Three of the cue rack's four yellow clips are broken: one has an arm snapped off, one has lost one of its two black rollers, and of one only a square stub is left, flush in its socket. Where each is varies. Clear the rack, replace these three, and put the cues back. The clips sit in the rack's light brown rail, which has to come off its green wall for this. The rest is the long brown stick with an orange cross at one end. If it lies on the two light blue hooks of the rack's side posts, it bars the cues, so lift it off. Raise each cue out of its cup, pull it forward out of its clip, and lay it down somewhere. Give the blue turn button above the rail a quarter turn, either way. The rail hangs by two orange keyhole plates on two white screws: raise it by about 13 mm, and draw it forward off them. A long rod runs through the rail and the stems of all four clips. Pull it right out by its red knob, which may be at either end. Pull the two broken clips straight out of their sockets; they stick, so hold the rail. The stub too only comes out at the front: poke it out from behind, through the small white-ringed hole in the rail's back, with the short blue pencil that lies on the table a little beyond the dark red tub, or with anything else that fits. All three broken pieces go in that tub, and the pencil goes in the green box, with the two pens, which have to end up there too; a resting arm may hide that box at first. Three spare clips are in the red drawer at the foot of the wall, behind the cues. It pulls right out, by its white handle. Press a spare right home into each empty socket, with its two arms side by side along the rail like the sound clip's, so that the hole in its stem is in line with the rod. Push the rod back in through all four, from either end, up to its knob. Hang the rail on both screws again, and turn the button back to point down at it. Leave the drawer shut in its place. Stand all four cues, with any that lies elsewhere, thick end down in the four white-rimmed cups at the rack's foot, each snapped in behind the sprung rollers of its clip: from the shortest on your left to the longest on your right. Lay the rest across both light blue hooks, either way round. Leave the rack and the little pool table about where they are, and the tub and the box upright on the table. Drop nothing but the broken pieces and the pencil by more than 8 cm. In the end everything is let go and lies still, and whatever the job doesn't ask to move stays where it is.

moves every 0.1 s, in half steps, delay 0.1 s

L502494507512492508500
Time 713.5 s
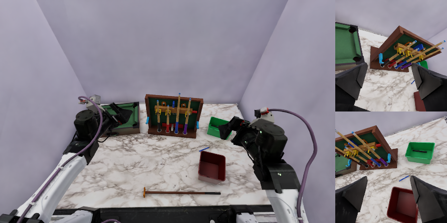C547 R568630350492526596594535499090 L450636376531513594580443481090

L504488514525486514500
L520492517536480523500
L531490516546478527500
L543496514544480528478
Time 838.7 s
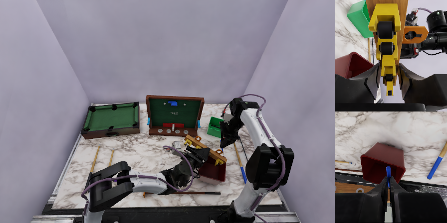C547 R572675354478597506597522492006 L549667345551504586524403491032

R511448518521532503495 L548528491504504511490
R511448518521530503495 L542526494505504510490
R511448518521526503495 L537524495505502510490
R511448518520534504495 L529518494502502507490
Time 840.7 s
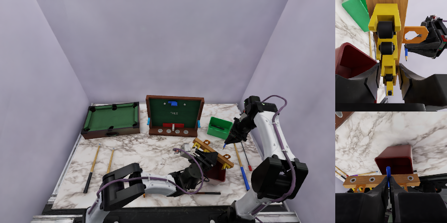C547 R575665354478595521581530450006 L558672343553505584529405488032

R503504508
R502504504
R500504503
hold
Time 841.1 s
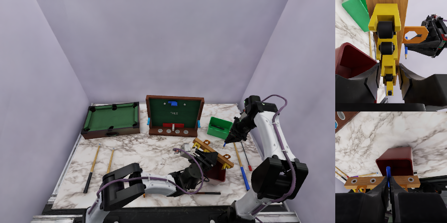C547 R575664356478595523581531451006 L558672343553505584529405488032

hold
hold
hold
hold
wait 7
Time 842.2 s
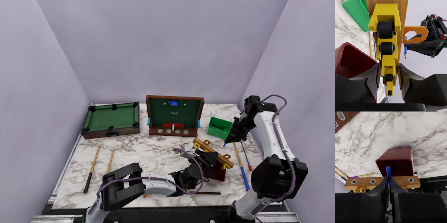C547 R575665356478595523581531450006 L558672343553505584529405488032

hold
R496512510503496503495
R491526522506494505495
R489538522503492508495
R487542521501492508495
R488526516502494507495
R489520512502494507495
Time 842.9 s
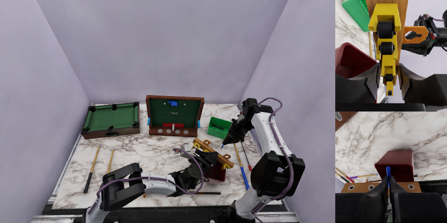C547 R575671357475595520581532451006 L558672343553505584529405488032

R489516509502494507495
R488518505500494506495
R489516504499496504495
R490510496
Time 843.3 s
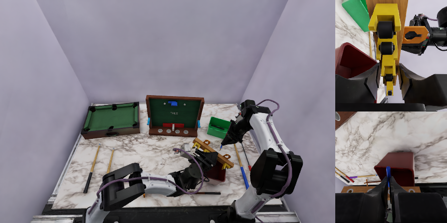C547 R574674358473594519581533452006 L558672343553505584529405488032

R488502492500496503495
R488500487497496503495
R486496485
R488494484499498502495
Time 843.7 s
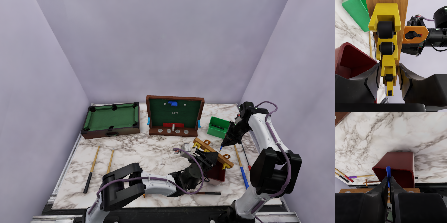C547 R574676357473595517581532451006 L558672343553505584529405488032

R488494484
R488490489
R491486492
R492486493
